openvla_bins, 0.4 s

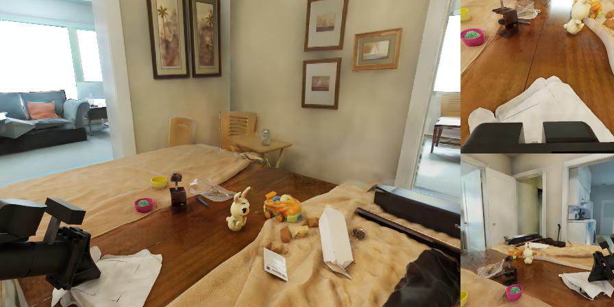R -285 255 558, 48 25 84, 84 15 -52, 0. Camera 437, 0 -96 -29

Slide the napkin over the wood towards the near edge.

135 123 138 131 129 127 0
